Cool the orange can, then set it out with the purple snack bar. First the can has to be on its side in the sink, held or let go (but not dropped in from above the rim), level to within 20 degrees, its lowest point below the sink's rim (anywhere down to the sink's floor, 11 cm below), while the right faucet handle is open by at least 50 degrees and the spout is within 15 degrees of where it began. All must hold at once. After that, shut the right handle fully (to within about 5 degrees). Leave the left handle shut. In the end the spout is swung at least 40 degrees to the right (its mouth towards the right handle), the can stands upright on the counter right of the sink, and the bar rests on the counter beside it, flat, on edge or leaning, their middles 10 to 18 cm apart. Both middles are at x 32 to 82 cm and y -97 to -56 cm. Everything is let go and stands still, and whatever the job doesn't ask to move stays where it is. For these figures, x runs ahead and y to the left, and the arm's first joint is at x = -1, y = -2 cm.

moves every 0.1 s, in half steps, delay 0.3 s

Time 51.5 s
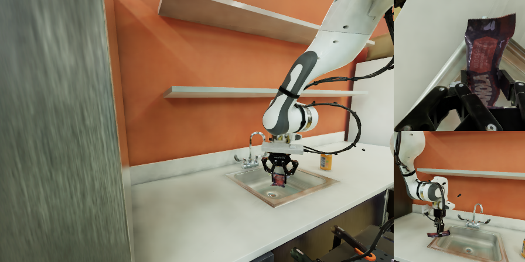C508 R587581410502600500413501549041e601437325

R665496569499526502490
R669502571496526502490
R671506571496526502490
R673508572494526501490
R675510573494526501490
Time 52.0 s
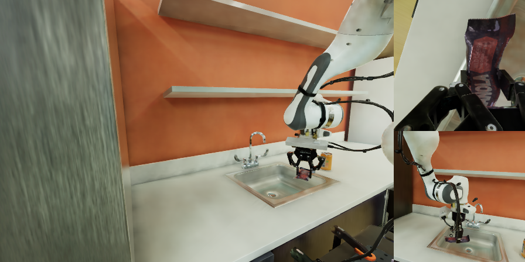C508 R618579417501600503425499567041e607437328

R676510575493526502490
R678512576493526502490
R678514579493524502490
R678516581495522503490
R677518586496518502490
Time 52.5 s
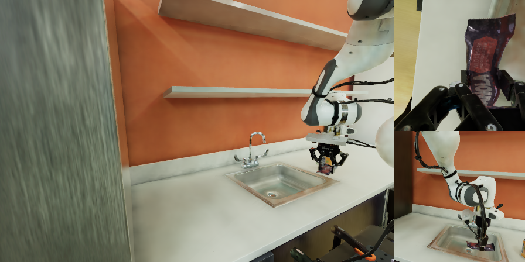C508 R649578426501600503441499581041e613442338

R676522590496516502490
R675526592495514503490
R673532595495512503490
R649548586495508503490
R625564577496504502490
